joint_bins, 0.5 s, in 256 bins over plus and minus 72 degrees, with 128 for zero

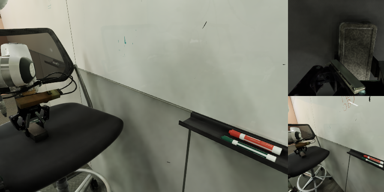R joints 25 41 13 -122 -25 160 -31, 404 353 -106, -2 -1 -100, -100 0 2, 50. Camera 169 -377 305, 75 55 -38, 59 -81 0

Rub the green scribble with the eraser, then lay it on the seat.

127 128 128 128 127 128 129 30
